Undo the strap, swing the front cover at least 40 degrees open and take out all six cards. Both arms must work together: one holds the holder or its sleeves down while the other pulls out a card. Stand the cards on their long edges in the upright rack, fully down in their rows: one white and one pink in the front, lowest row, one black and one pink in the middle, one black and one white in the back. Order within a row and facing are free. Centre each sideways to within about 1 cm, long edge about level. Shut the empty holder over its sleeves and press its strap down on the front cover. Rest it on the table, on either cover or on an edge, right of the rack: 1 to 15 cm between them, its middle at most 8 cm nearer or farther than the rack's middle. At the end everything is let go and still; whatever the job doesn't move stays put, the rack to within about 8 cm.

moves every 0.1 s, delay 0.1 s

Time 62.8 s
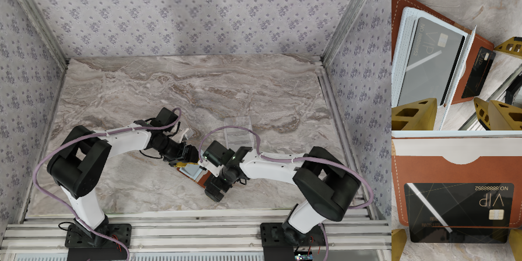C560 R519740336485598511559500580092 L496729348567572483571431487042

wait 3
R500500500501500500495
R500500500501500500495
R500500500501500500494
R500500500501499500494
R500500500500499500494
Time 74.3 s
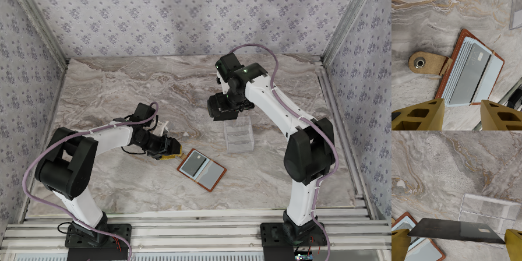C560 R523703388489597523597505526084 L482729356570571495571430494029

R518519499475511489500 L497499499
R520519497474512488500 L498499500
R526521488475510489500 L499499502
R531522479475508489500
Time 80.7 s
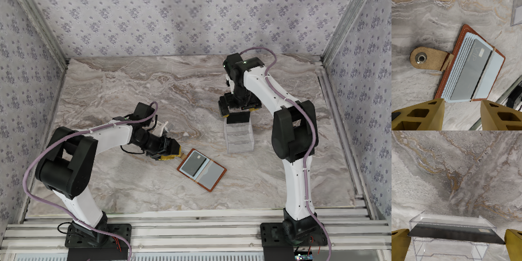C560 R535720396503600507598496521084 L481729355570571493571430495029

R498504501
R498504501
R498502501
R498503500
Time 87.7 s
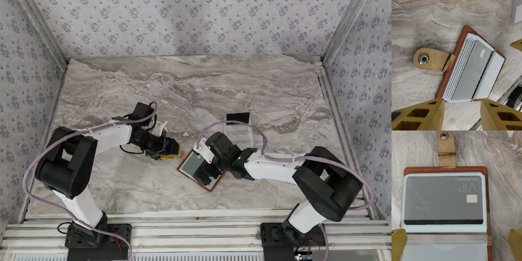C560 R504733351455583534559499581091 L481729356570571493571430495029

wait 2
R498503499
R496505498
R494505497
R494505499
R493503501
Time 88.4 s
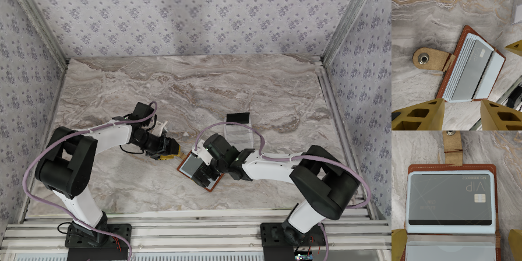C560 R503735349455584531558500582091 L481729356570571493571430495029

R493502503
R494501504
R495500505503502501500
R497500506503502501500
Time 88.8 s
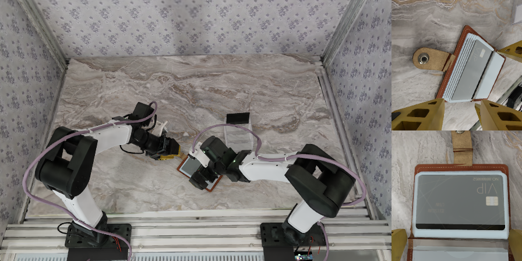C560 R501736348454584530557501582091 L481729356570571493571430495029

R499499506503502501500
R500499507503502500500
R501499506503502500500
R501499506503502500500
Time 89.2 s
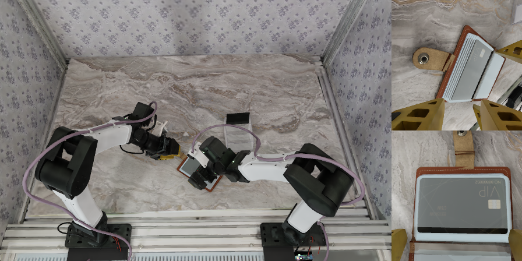C560 R500736348454583530557502582091 L481729356570571493571430495029

R501499505
R502500504
R502501502
R502501501
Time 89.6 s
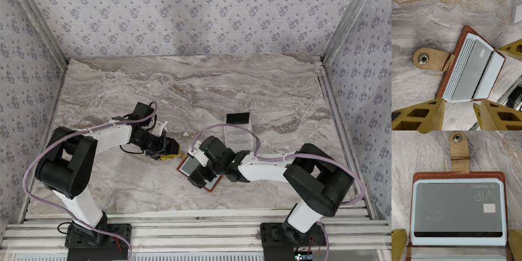C560 R500736350454582533558500581091 L481729356570571493571430495029

R502502499
R502502499
R502502499
R502502499
R502502499
R502502499
R502502498
R501502498
R500503499
R500504501
R500506501
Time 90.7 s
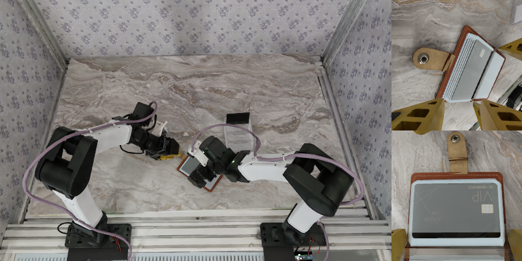C560 R500736350454582533558499581091 L481729356570571493571430495029

R499506501
R498503500
R499502500
hold
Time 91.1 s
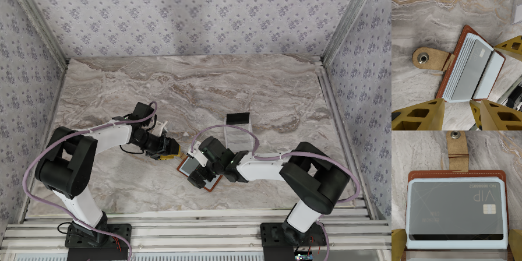C560 R500737350455583533558500581091 L481729356570571493571430495029

hold
R500502499
R500502499
R500502499
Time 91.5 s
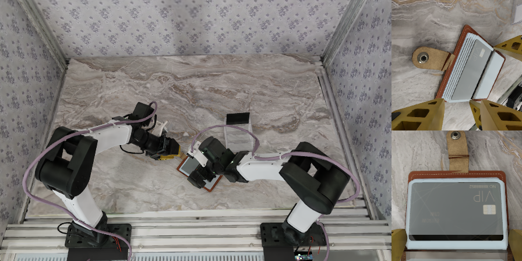C560 R500737350454582534558499581091 L481729356570571493571430495029

R500502499
R500502499
R501502499
R501502499
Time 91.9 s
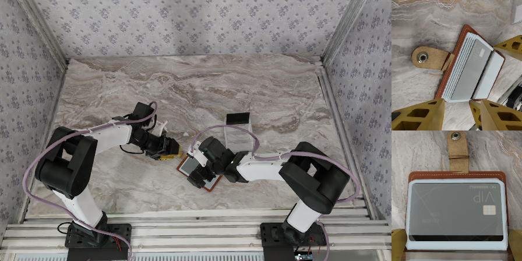C560 R499737350454582534558499581091 L481729356570571493571430495029

R501502498
R501502498
R501502498499499499495
R501501498499499499495
R501501499499500499494
R502501500499500499494
R502501500500500499494
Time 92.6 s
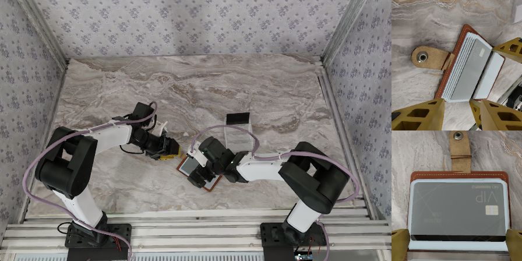C560 R499737350453582533558500581085 L481729356570571493571430495029

R502501500500500499494
R502501500500500499495
R502501500500500499495
R502501499500500499507
hold
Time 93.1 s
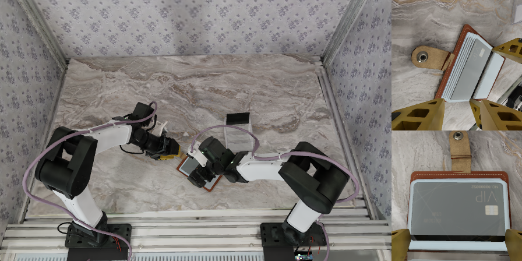C560 R499737350453582533558500581084 L481729356570571493571430495029

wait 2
R496500505 L498502503
R490499511500501499500 L496504506
R485498516 L495506508
R484498518 L495507509
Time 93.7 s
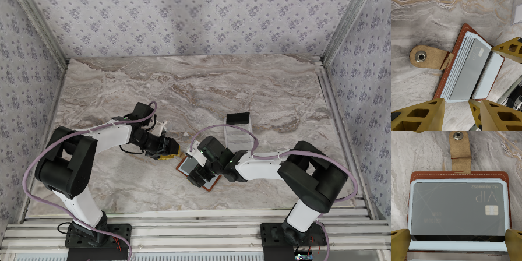C560 R498737351454582533558500581084 L481729356570571493571430495029

R487498516 L496508509
R492497512 L498508507
R497496508502502502500 L498508509
R500495504503502504500 L498508511
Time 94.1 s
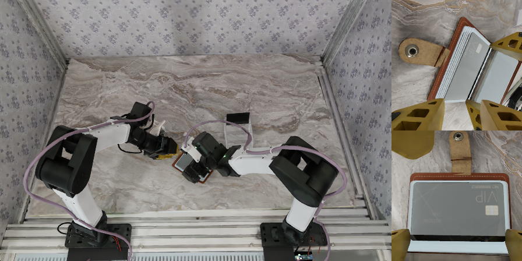C560 R495738354454583532558500581084 L479730357570571493571430495029

R501495504503502504500 L498507512
R503494502505502506500 L499506510
R506493501505502507500 L500504508
R508493499506502508500 L501503507
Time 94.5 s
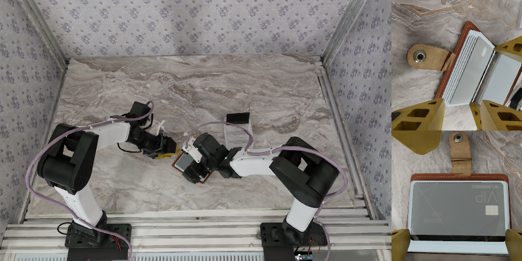C560 R495738354452580534558500581084 L478731358570571493571430495029

R507493499504502506500 L501503507
R504492501503501504500 L501504507
R501493502502501503500 L500503506
R501493503501501502500 L500502503
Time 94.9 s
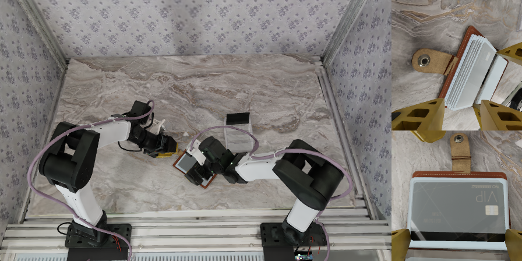C560 R496738353449577537558500581084 L479731359570571493571430495029

R501493503
R501493503
R501493502
R500493502
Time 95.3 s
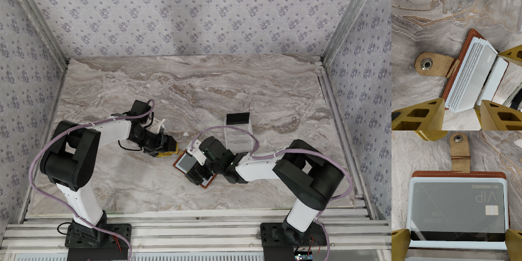C560 R497738353449577537559500581084 L479732360570571493571430495029

R498493502
R497493502
R496494502
R496494502
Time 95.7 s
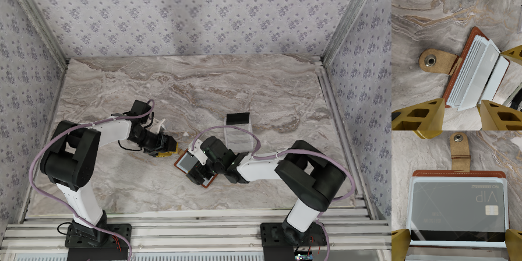C560 R498737353449578537559500581084 L479732360570571493571430495029

R496495502
R496495502
R496495502
R496496502
R496496502
R496497502
R496497502
R496497502
R496497502
R496497502
R496497502
R497497502
R497497501
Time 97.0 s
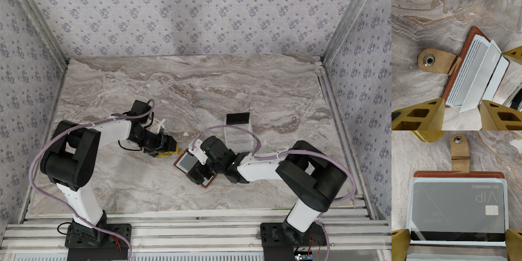C560 R497736353449577538559500581084 L479732360570571493571430495029

R498499501
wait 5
L506502497
L512503493
L516505490
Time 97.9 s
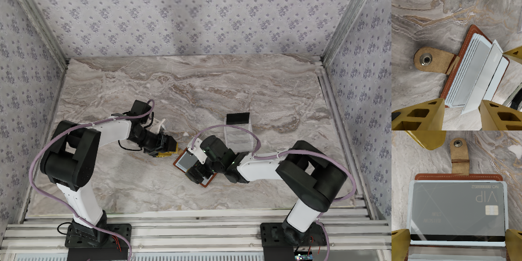C560 R497736354448576538559500581084 L479732359570571493571430495029

L519506487
L518507488
L517505491501497501500
L517503494503496501500
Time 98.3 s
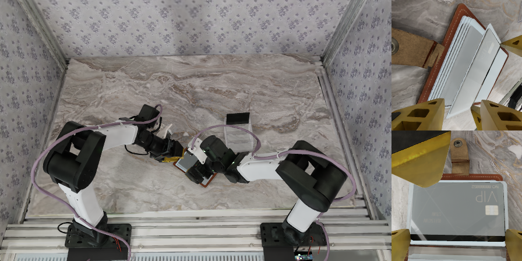C560 R497736354448576538559500581084 L484733355570571489571430496029

L519502494503497500500
L516504493504498499500
R498498501 L512505494503500497500
R497497502 L509507493503501496500
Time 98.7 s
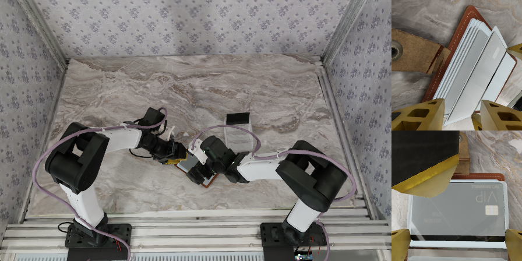C560 R498737353449577538559500580084 L486735354567574492574433498029

R497497502 L507510493503502497500
R497497502 L507510493502502497500
R497497502 L506510492502502497500
R501498500 L506510492502502498500
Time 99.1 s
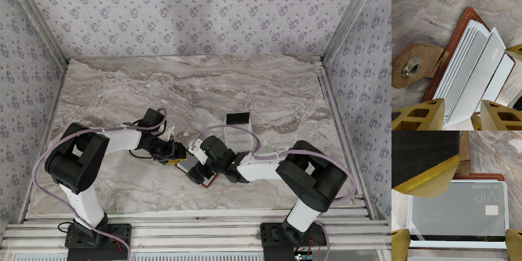C560 R498737353449578538560500580084 L487735355568573493573432498029

R505498497 L506510492
R508498494 L506510492
R511498491 L506510492
R518500486 L505510492
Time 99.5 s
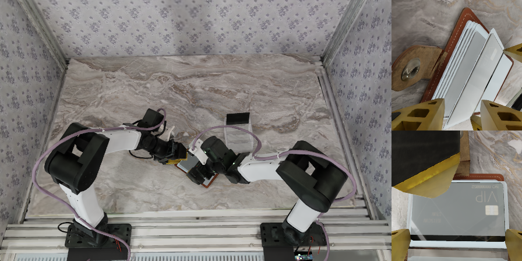C560 R498736353448576539560500580084 L487735355569572494572430497029

R525502481 L503511492
R531505477 L499511494
R534509474497500497500 L496511495498498503500
R533509476497500497500 L494511496497498504500
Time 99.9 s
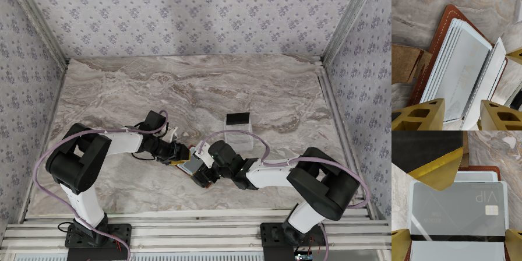C560 R502735350446574541560500580084 L490735354572569494568427493028

R530508478497500497500 L492512497497498505500
R528510479497500496500 L490512499498497506500
R523510483496499496500 L490512500499497507500
R521510484496499496500 L489511500499497507500
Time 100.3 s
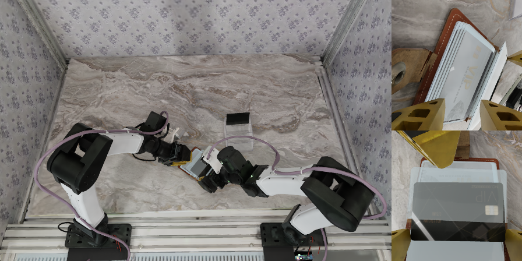C560 R508734346445573541560499580084 L491735353574567492566426493028

R520510485496499496500 L489511501499497507500
R522511483496500496500 L489511501499497507500
R522511484496500495500 L490511500499497507500
R522511484496500495500 L490511500499497507500
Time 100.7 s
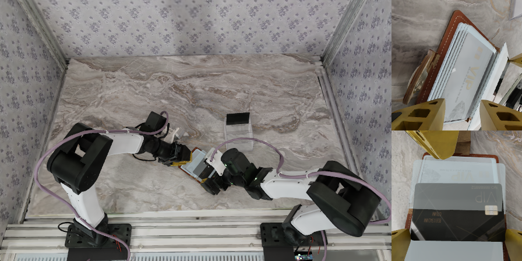C560 R510734344445572541560500580084 L491735353574567492566426493028

R522512484496500495500 L490511500499497507500
R521513485496500495500 L489511500499497507500
R519513487496500494500 L490511500499497507500
R517513489495500494500 L490510500499497507500
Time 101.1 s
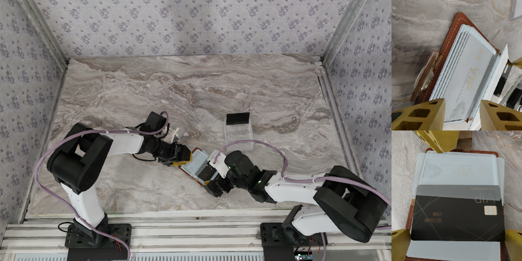C560 R512734343444572542559500581084 L491735353574567492567426494028

R517513490495500494500 L490511500499497507500
R517513490495500494500 L490511500499497507500
R516513490495501494500 L490511500499497507500
R515513490495501494500 L490510500499498507500
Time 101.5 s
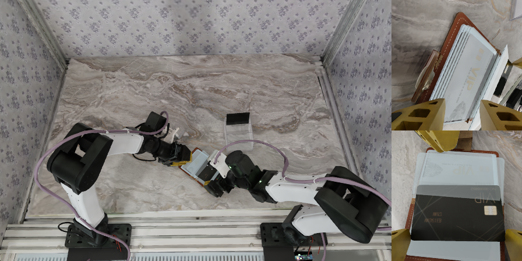C560 R512734342444572541559500581084 L491735353574567492567426494028

R513513491496501495500 L490510500500498507500
R510511493496501495500 L490510500500498506500
R508509495497501496500 L490510500500498506500
R505507497498501497500 L490509500499498506500
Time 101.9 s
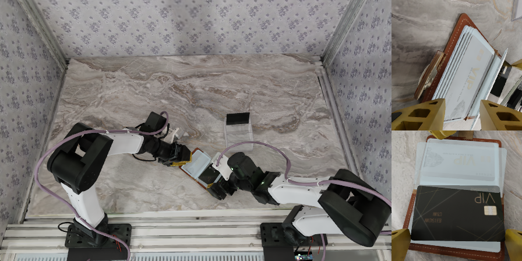C560 R515736340445574539558500581084 L491735353574567492567426494028

R503505499 L491509499499498506500
R502503500 L491509499499498506500
R502503500 L491509499499498506500
R502503500 L491509499499498506500
R502503500 L491509499499498506500
R502503500 L491509499499498506500
R502503500 L491509499499498506500
R502503500 L491509499499498506500
R502503500 L491509499499498506500
R502503500 L491509499499498506500
R502503500 L491509499499498506500
R502502500 L491509499499498506500
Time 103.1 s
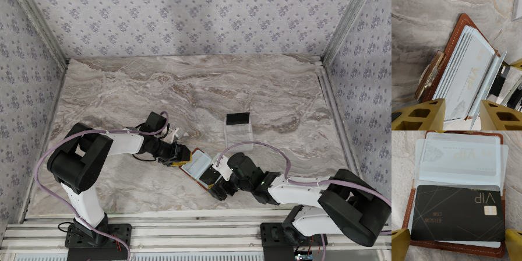C560 R515736340446575538558500581084 L491735353574567492567426494028

R502502500 L491509500499498506500
R502501500 L491509499499498506500
R502501500 L491509499499498506500
R502501500 L491509499499498506500
L491509499499498506500
L491509499499498506500
L491509500499498506500
L497498500499498506514
L503487500499498506514
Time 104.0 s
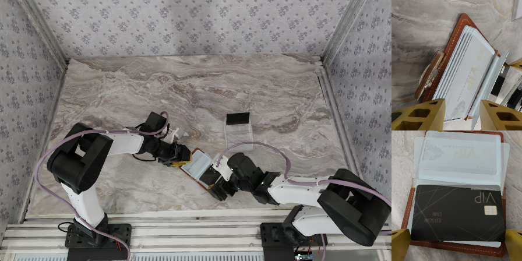C560 R515737340447575538558500581084 L491735353574567492567426494030

L506489497500498507509
L508492495500498506500
L511491492500498503500
R497497501 L514491490
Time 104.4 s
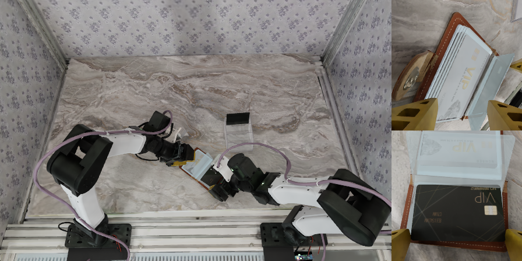C560 R517738340449577538560500580084 L493734352570571494571429494041

R494495501501498502500 L511496491
R494495501501498502500 L507501493
R493495500501497503500 L502506494
R493495500501497503500 L501510494
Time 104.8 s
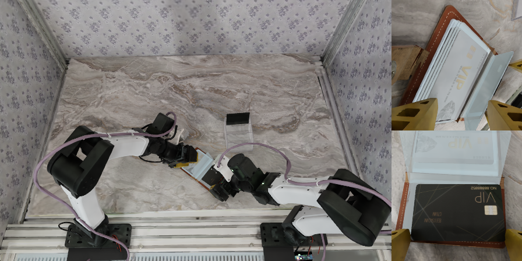C560 R517738340450577539561499579084 L495734351570572494572430495041

R496495498501497503500 L500510493
R499495496501497503500 L499510493
R501495494500498503500 L498510493498501502500
R504495493500498503500 L498511493498501502500
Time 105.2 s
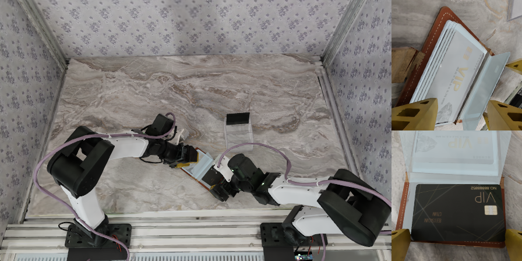C560 R517738340450577539561499579084 L496734351571570495570429495041

R503496493500498502500 L498511493497501502500
R504498492500497501500 L498510493498501502500
R505499491499497501500 L497511492497501502500
R504499491499497501500 L497511493497501502500
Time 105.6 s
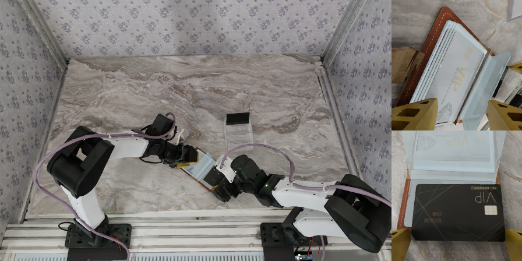C560 R519737339449576540561499579084 L496734351571570495570429495041

R502499493499497502500 L497511492497501502500
R500499494500497502500 L497511493497501502500
R499500495500497501500 L498511493497501502500
R498498496500497502500 L498511493497501502500
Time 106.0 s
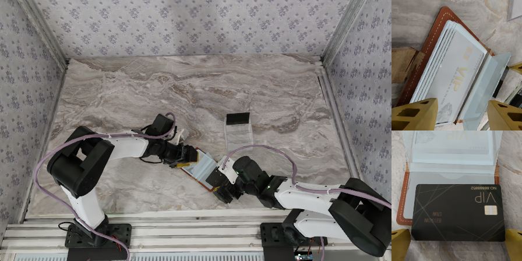C560 R521737338450577540562499579084 L496734351571570495570429495041

R496497496500496502500 L498511493497501502500
R497497497500497502500 L498511493498501502500
R497499497500497501500 L498511493497501502500
R498500497 L497511493497501502500
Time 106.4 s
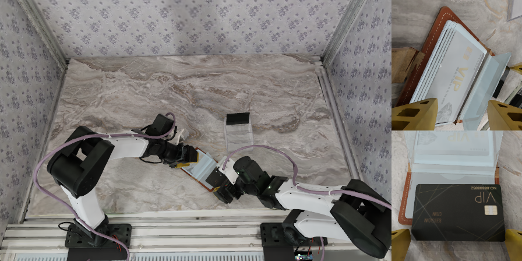C560 R521737338449576540561499579084 L496734351571570495570429495041

R499500497 L497511493497501502500
R499500498 L498511493497501502500
L498511493498501502500
L498511493498501502500
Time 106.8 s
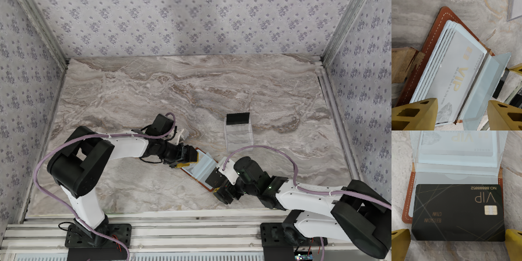C560 R520737337448576539560499580084 L496734351571570495570429495041

L497511493497501502500
R499499501 L500501495497501502500
R499497503 L503490497497501503500
R498495504 L510486495498501502500
R496492506 L517483491
R494489509 L522481489
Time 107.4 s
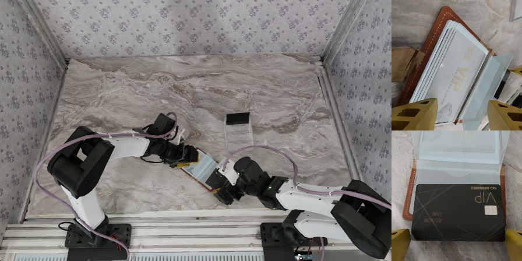C560 R521737337449577538559500581084 L496734351569572495572431495041

R493486511 L525479487
R492484512 L526477486499502497500
R492485511 L526475486499502496500
R491481511 L522475490499502495500
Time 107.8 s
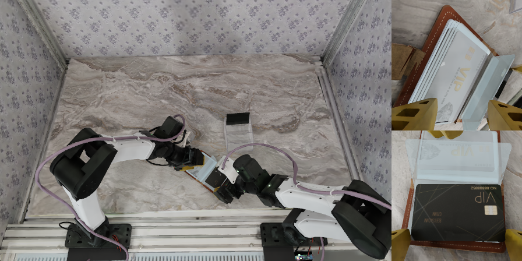C560 R520736338449577538559500581084 L500734348566575495575434496041

R489476512 L518475494500502494500
R487470513502501503500 L517475495500503493500
R486467514503501504500 L516475495500503493500
R491472509502501502500 L515475496500503493500
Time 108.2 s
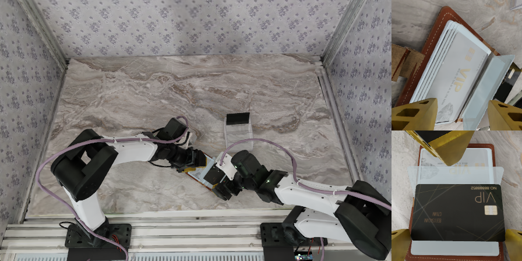C560 R518731339449577538559500581084 L502734347565576495576435498041

R496478505 L514475497501503493500
R497480504 L513475498501503492500
R495476506 L511476501502503492500
R492475508502501503500 L510479502502502493500
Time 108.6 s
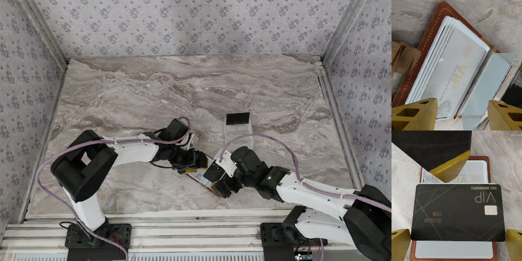C560 R518728339450578537559500581084 L503733345565576493576435498041

R491475510502501503500 L509484503502502494500
R491477510502501503500 L505491503501501496500
R492480508502501503500 L502497503
R492481508502501503500 L500499503
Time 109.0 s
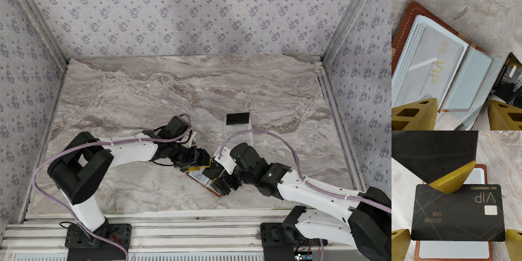C560 R517724340450578537559500581084 L505729345568573492572431496041

R491480509502501503500 L499500504
R490479510503501503500 L499500504
R489479511503501504500 L499501504
R489480511504501504500 L500502504
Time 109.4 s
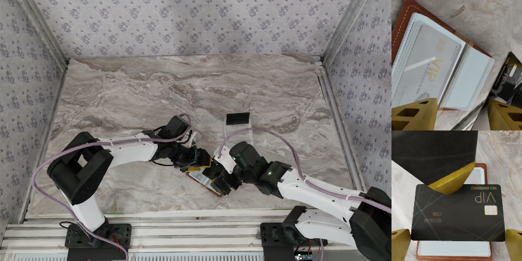C560 R518723340451579536559500581084 L505728345569572491572431496041

R489481511504501505500 L500502503
R489481511504501505500 L500502503
R489481511504501505500 L500502503
R488481511504501505500 L500502503
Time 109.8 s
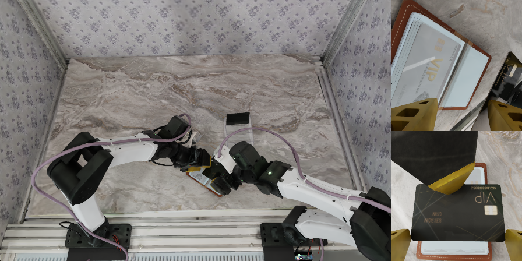C560 R518723340451579536559500581084 L506728345569572491572430496041

R488482511504501505500 L499502503
R489483511505501505500 L499503502
R490485510505501506500 L498503501
R490485509505500506500 L498504501
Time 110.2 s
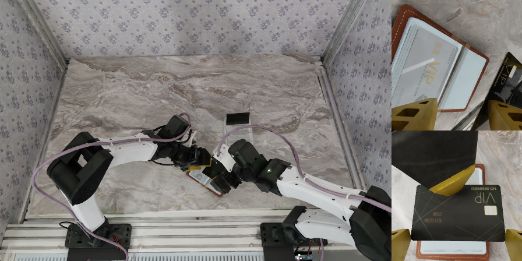C560 R518722341452580536560500580084 L506727345570571493571430495041

R490486508504500506500 L497504500
R490487508504500506500 L498504499
R491488507504500505500 L498504499
R493492505503500504500 L498503498
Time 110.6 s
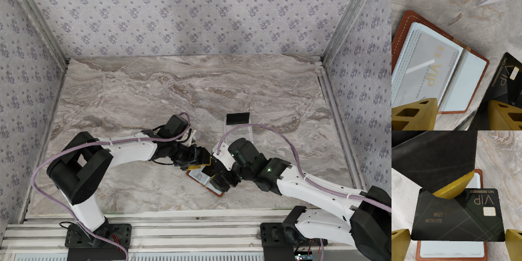C560 R517720342451579537560499580084 L506727346570571494571430495041

R495494503502500503500 L499503497
R495495503502500503500 L499503497
R496496502 L499502496
R497497501 L500502496
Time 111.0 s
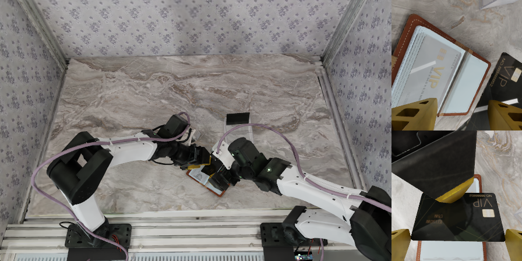C560 R516719343450577539560499580085 L505728347569572495572431496041

R498498500 L500502495
L500502495
R501501498 L500501495
R503504497 L500501494
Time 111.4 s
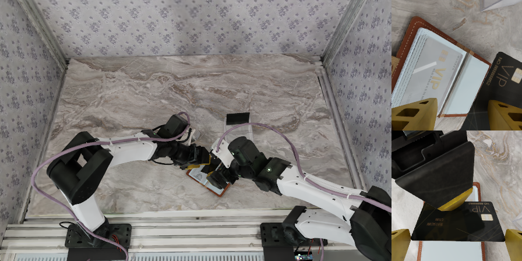C560 R514718344447575541560499580085 L505728347569572496572431496041

R505506495497499497500 L501501495
R506509494497500496500 L500501495
R507509494497500496500 L501501495
R507509494497500496500 L501501495
